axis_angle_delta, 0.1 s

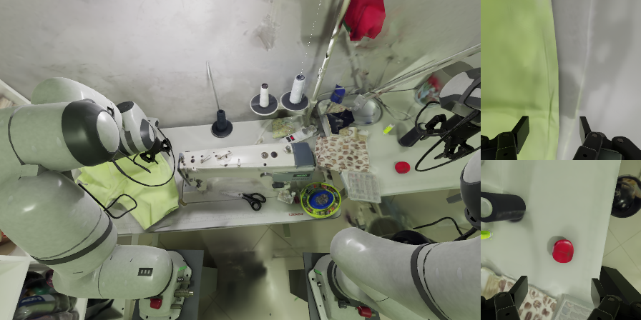R 404 -633 233, 1 0 -100, -98 -22 0, 75. L 478 418 29, 0 0 -100, 64 -77 0, 62. Camera 4 -14 890, 47 6 -88, 3 -100 -5

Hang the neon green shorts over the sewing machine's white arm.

right position: 0.0 0.0 0.0; gripper: 7.5
left position: 0.1 0.0 -0.6; rotation: -0.36 -0.89 0.27 0.2; gripper: 6.1
